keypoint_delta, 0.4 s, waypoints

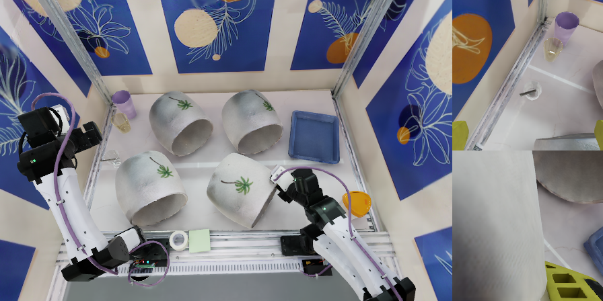R 178 852 368, -34 66 67, 66 -35 67, 11. L -459 605 402, -34 67 66, 89 0 46, 93. Camera 988, -2 86 50, 100 2 0

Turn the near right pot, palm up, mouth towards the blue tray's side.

R503506576444495442416507436 L500500500500500500500500500
